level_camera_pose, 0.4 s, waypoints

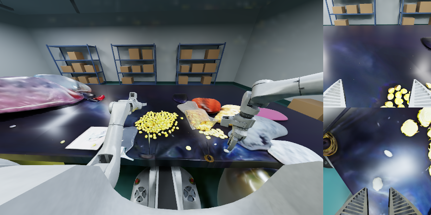R 443 509 400, 0 100 0, 54 0 84, 37. L -212 377 763, 0 40 92, 100 1 -1, 119. Base. Camera 566, 0 48 88, 100 1 0
R611627350500600500554500584037 L447594441500540592600501499119 B500500500

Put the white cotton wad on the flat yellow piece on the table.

R611628350500600500554500584038
